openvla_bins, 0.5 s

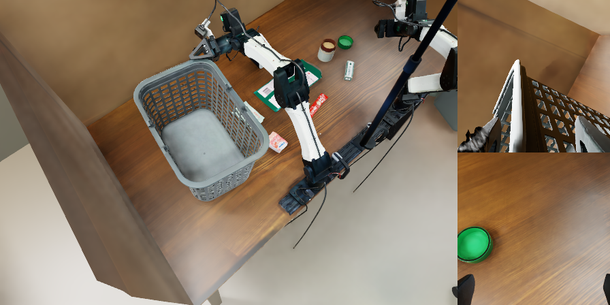R 655 -512 1431, -8 -36 93, 99 -11 4, 100. L -125 -327 1214, -90 42 -11, -9 5 99, 52. Camera 1194, -1 -46 -89

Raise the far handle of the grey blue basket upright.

128 128 128 128 128 128 255 130 129 113 130 127 129 129
